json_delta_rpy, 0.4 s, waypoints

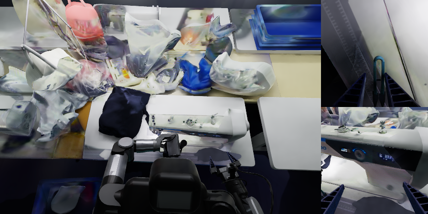R 240 -311 221, 92 27 -29, 28 -96 0, 103. L 286 -17 19, 5 14 -99, 93 -37 -1, 35. Camera 61 6 1283, 41 3 -91, 3 -100 -2

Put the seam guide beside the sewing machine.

{"left": {"position": {"x": 3.5, "y": 54.3, "z": 29.2}, "rotation": {"roll": 1.6, "pitch": -1.0, "yaw": 0.7}, "grip": 0.34}}
